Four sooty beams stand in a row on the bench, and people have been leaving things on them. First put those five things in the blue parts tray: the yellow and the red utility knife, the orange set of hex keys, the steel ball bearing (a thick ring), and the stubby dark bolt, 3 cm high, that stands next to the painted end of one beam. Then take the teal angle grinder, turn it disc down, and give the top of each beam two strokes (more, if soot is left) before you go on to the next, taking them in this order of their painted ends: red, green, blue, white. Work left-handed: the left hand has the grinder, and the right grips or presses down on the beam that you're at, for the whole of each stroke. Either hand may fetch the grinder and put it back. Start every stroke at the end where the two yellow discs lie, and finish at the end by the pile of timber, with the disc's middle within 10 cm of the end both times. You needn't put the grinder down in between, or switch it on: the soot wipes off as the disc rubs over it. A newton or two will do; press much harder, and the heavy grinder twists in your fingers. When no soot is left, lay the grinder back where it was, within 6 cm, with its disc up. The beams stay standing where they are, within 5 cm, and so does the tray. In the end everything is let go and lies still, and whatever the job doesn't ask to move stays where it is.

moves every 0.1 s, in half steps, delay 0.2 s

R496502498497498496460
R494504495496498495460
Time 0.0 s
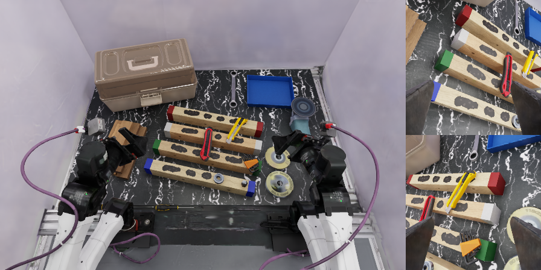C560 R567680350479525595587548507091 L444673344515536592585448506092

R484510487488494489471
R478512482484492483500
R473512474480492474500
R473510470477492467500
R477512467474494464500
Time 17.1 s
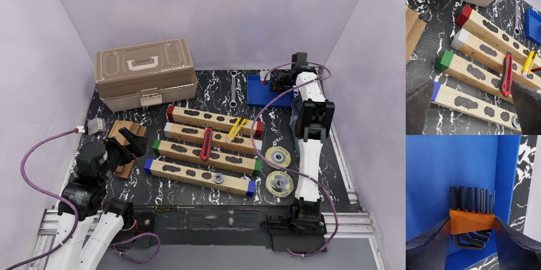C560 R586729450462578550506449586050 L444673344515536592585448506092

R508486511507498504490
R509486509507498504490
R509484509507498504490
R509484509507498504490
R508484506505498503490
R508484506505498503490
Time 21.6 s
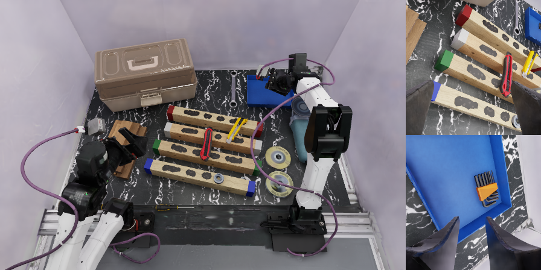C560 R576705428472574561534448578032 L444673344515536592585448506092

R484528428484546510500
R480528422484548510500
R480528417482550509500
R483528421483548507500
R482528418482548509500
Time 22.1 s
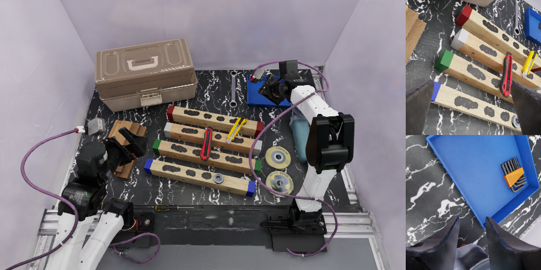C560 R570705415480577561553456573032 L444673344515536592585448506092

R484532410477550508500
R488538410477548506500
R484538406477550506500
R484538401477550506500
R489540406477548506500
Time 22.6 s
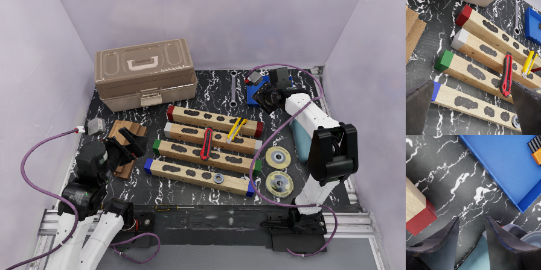C560 R562704401486580559570466563032 L444673344515536592585448506092

R489538404475550505500
R489536401475552505500
R490538407476548503500
R490540400474548502500
R490538400474550502500
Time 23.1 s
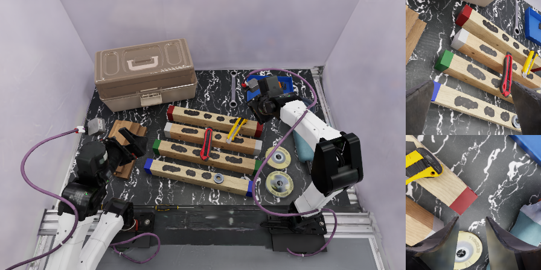C560 R556705387492584553584478549032 L444673344515536592585448506091

R494538404475548500500
R493538401475550500500
R494538400476550499500
R497536406477548497500
R495536402477548497500
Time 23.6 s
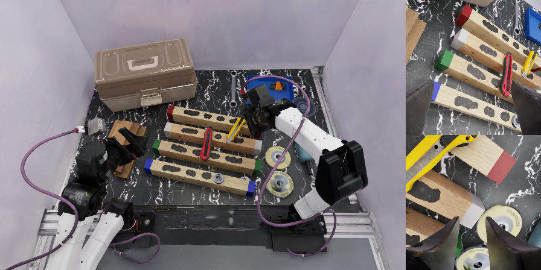C560 R549705372495589545594489532032 L444673344515536592585448506091

R496536401477552497500
R499536407478548495500
R498536404477550497500
R501534408478548495500
R502534411479546493500
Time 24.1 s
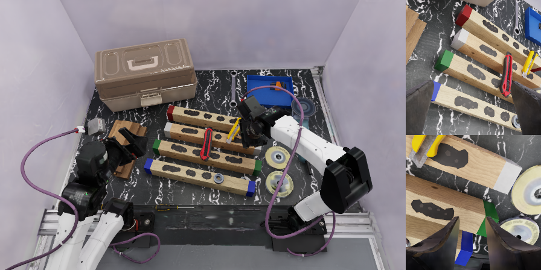C560 R542706357497593536599499512032 L444673344515536592585448506091

R509532432482536491500
R512532443485534490500
R515532449485530490500
R515532447486526488500
R514530451486522488500
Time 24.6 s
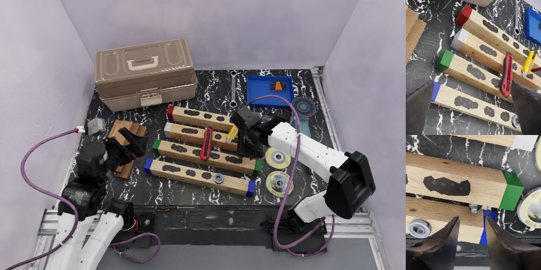C560 R537707345498596529600504493032 L444673344515536592585448506091

R516530456486520488500
R520530463489518487500
R520530463489516487500
R520530463489514487500
R520530463489514487500
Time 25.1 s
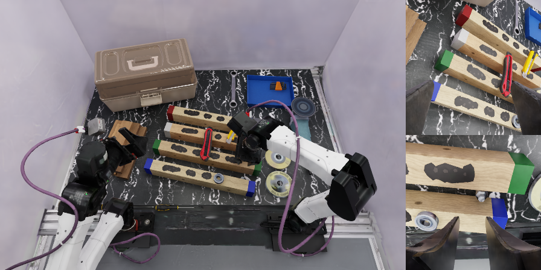C560 R535707340498597526599506484032 L444673344515536592585448506091

R522530466490512485500
R524530472490510485500
R526530477490508484500
R525530482490506484500
R527530483490506484500
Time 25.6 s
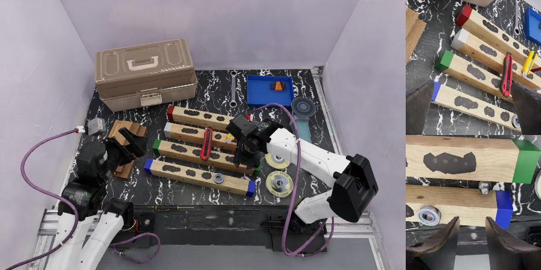C560 R534707337498597524598507480032 L444673344515536592585448506091

R527530483491504482500
R524528484492504485500
R519522490496502486500
R514514499498502490500
R509508505499502493500
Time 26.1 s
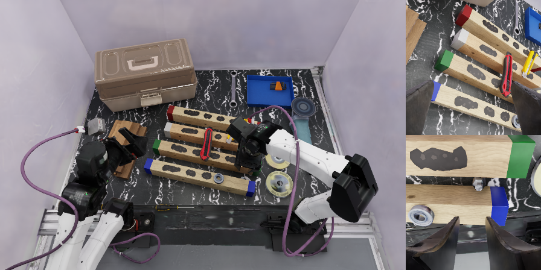C560 R536709335501598521597504478032 L444673344515536592585448506091

R503504506
R502500505
R500498504
R498496504
R498496504
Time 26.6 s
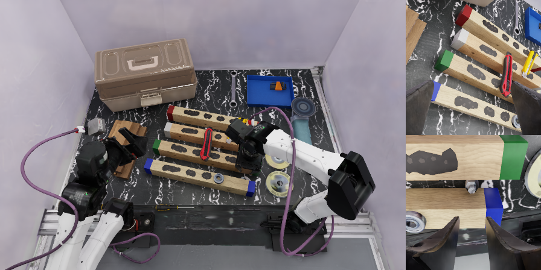C560 R537711335506598520597499477032 L444673344515536592585448506091

R498496504
R498496504
R497496501
R497496501
R497496501
R497496501
R489510508504498505500
R483524516507498508500
R483552516509498509500
R486572513506498505500
R489570508504498505500
R488560510
R489552508504498505500
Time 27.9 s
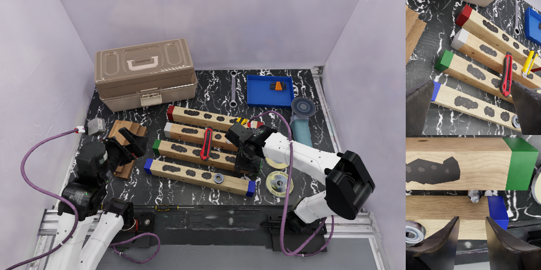C560 R537716335504598522597501477032 L444673344515536592585448506091

R494548503502498501500
R496538503
R497534501
R498530499
R501532498
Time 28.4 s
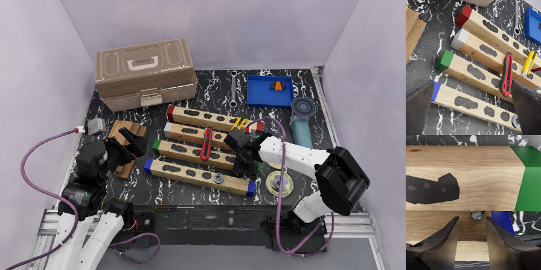C560 R536725336504598522597502477032 L444673344515536592585448506091

R502532496
R503532495499498497500
R505532496
R505528496
R505522496
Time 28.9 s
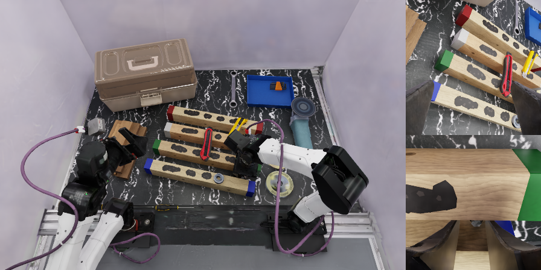C560 R536728336503598522597502477032 L444673344515536592585448506091

R502516496
R501514498
R501514498
R502514496
R502512496
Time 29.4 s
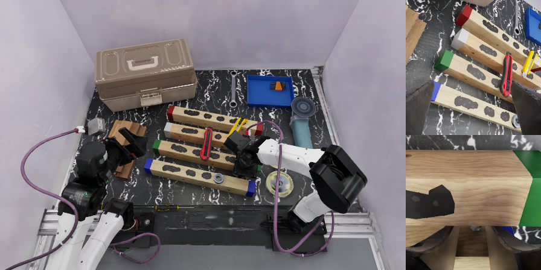C560 R536729335504598522597502477032 L444673344515536592585448506091

R502508496
hold
hold
hold
hold
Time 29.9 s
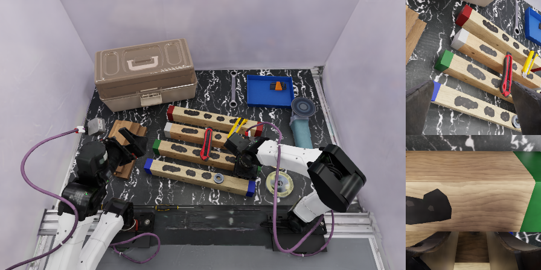C560 R537731335504597522597501477032 L444673344515536592585448506091

hold
R501500498498500499468
R500500500498500499468
R501500498498500499479
R500500500498500499479
R500500500498500499479
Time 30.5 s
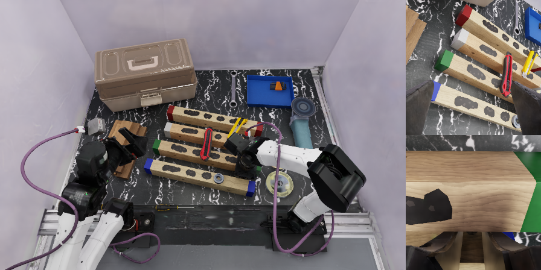C560 R537731335504597522597501477022 L444673344515536592585448506091

R501490498
R501480498
R501450498
R500422500
R496384503
R498358504
R508360520507500504490
R520374531506500501490
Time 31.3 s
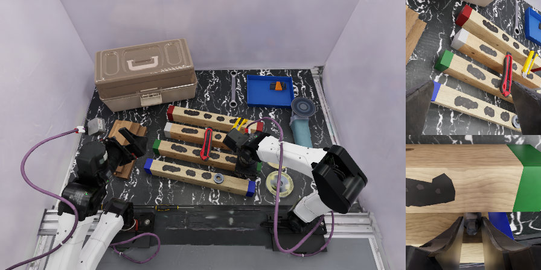C560 R537726335506598520597498477022 L444673344515536592585448506091

R534416552508500497490
R542444570513500498490
R537466576514498499490
R532476585516496499490
R521476597521494502490
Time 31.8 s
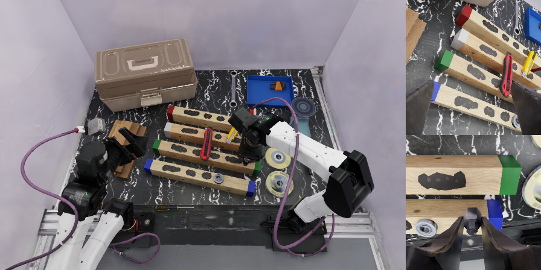C560 R539706344505597525597502476022 L444673344515536592585448506091

R516474608525494504490
R514472616529494506490
R514470620530496507490
R515470618530496507490
R515468621532496508490
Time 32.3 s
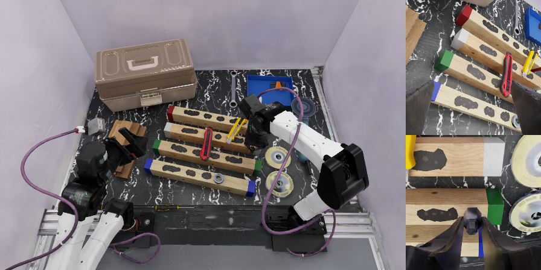C560 R545706358506595530597501477022 L444673344515536592585448506091

R514466623533494506490
R514464623533496506490
R514462623533494506490
R515460626535496507490
R516460624535496507490
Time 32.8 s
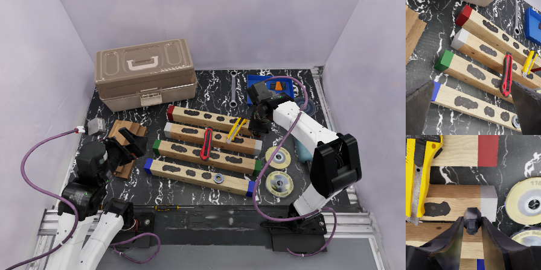C560 R550707373506592539597503477022 L444673344515536592585448506091

R515458626534496509490
R513456626534494509490
R512454624536494510490
R512454624536494510490
R514452625536494510490
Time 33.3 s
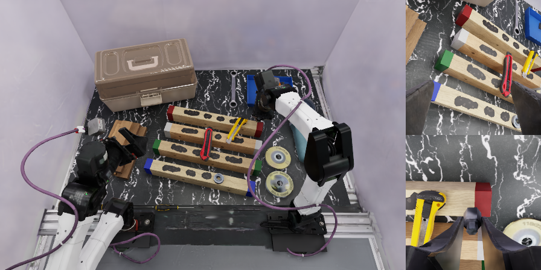C560 R555707392506587549597505478022 L444673344515536592585448506091

R513450626536494510490
R514448627537494508490
R515446626537492508490
R514444625537492508490
R517442626538494509490
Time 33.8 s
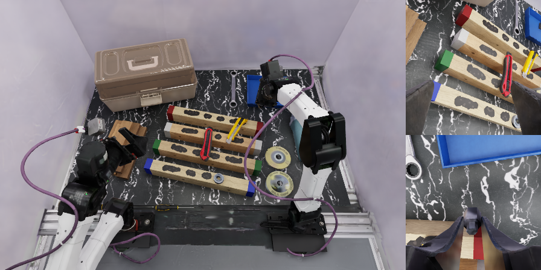C560 R560707408506582557597508479022 L444673344515536592585448506091

R517442626538494509490
R519440623538494509490
R519438623539494507490
R521436624539494507490
R520436621537492506490
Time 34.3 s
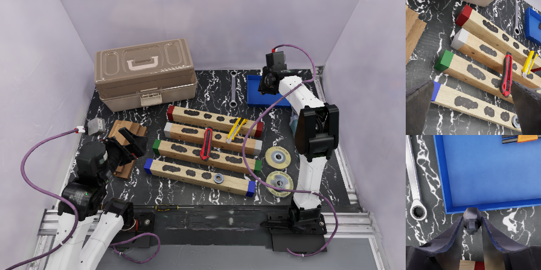C560 R564707427504575566597511481022 L444673344515536592585448506091

R521438624537492506490
R523442620536492505490
R520444608533494506490
R516468594527494505490
R512490581518494505490
